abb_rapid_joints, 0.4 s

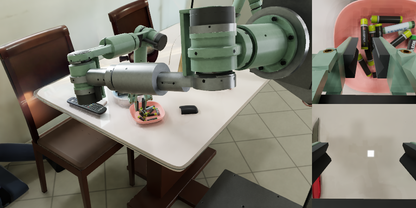R joints 116 -73 -66 -119 26 134 7, 401 -445 116, 26 1 -96, 1 -100 -1, 75. L joints 17 77 -7 -89 -68 77 -53, 462 108 45, 10 -9 -99, -60 -80 1, 18. Camera -232 934 777, 50 -67 -55, -80 -60 0
T_ROB_R: MoveAbsJ [115.9,-72.7,-65.5,-119.3,25.5,134.4,6.7], vmax, fine, tool0;
T_ROB_R: g_MoveTo 75.4;
T_ROB_L: MoveAbsJ [16.8,76.7,-6.6,-89.3,-68.0,76.5,-53.0], vmax, fine, tool0;
T_ROB_L: g_MoveTo 18.1;

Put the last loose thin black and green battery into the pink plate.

T_ROB_L: MoveAbsJ [12.8,72.9,-10.4,-98.8,-72.0,82.8,-57.3], vmax, fine, tool0;
T_ROB_L: g_MoveTo 19.6;
